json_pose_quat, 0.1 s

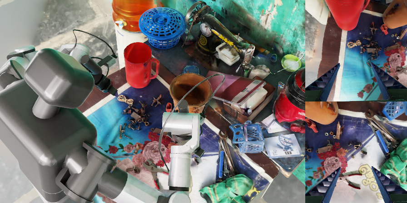R 390 -253 126, 27 5 -96, 14 -99 -1, 87. L 342 152 152, 41 -9 -91, 9 -99 13, 90. Camera -202 -676 1540, 38 40 -83, 72 -69 0
{"right": {"position": [0.390, -0.253, 0.126], "rotation": [0.017, -0.988, -0.070, -0.139], "gripper": 0.087}, "left": {"position": [0.342, 0.152, 0.152], "rotation": [0.056, 0.975, 0.059, 0.207], "gripper": 0.090}}

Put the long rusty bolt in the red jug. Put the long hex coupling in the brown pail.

{"right": {"position": [0.387, -0.248, 0.119], "rotation": [0.007, -0.993, -0.063, -0.102], "gripper": 0.085}, "left": {"position": [0.263, 0.106, 0.123], "rotation": [0.000, 0.972, 0.232, 0.036], "gripper": 0.085}}
